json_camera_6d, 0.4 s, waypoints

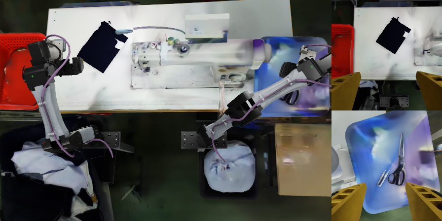R 517 -151 1173, 16 -18 97, 95 28 -11, 66. L -391 -186 1152, 7 -31 95, 100 -2 -8, 93. Camera 1679, -9 -19 -98
{"right": {"position": [0.517, -0.151, 1.173], "rotation": [0.250, -0.944, -0.217, 0.955, 0.278, -0.108], "gripper": 0.066}, "left": {"position": [-0.391, -0.186, 1.152], "rotation": [-0.048, -0.951, -0.306, 0.996, -0.024, -0.083], "gripper": 0.093}}

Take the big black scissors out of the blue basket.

{"right": {"position": [0.586, -0.139, 1.261], "rotation": [0.298, -0.937, -0.181, 0.937, 0.323, -0.134], "gripper": 0.065}, "left": {"position": [-0.391, -0.186, 1.152], "rotation": [-0.048, -0.951, -0.306, 0.996, -0.024, -0.083], "gripper": 0.093}}
